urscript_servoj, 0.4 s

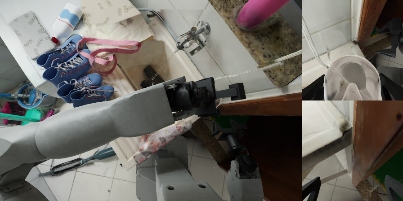R joints 39 -3 -4 138 -5 -48 -1, 360 -254 273, 78 -3 -62, -2 -100 2, 89. L joints 75 43 -81 -118 67 48 17, 461 -89 490, 5 -70 -71, -100 -8 1, 73. Camera 410 147 933, 11 -5 -99, -3 -100 4
servoj([0.6761, -0.0597, -0.0751, 2.4011, -0.0887, -0.8298, -0.0195]) # right
rq_move(2) # right
servoj([1.3133, 0.7470, -1.4195, -2.0635, 1.1778, 0.8416, 0.2929]) # left
rq_move(48) # left

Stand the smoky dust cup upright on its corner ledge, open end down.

servoj([1.3717, 0.7524, -1.5031, -2.0584, 1.2232, 0.7833, 0.2561]) # left
rq_move(90) # left
